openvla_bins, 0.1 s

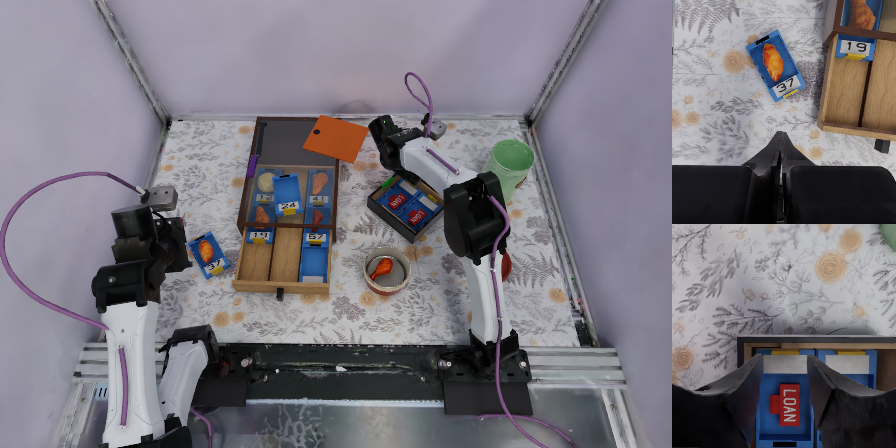R 210 -143 1083, 54 -11 84, 70 61 -37, 41. L -317 55 837, -5 -26 96, 100 -9 2, 0. Camera 966, -2 -49 -87

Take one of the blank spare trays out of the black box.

128 128 128 128 128 128 117 128 128 128 128 128 128 0
